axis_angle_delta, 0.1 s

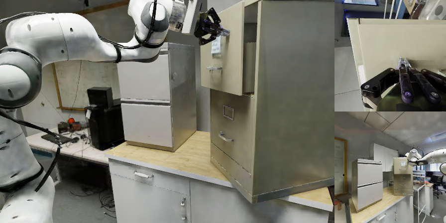R 600 -321 664, 70 -66 -28, -19 22 -96, 0. Camera -181 -571 569, 81 54 -23, 54 -84 -6

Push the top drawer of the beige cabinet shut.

position: 3.3 -3.6 -0.2; rotation: -0.92 0.40 -0.01 2.1
